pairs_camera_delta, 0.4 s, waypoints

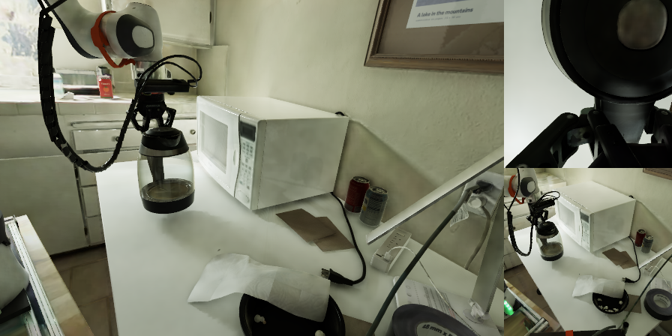R -295 -88 776, -4 93 36, -79 19 -58, 37. Camera 444, 9 -93 -36

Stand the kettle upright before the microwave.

position x=-83 y=-58 z=+143 rotation rx=-1.3 ry=-1.7 rz=+1.5 grip=-37
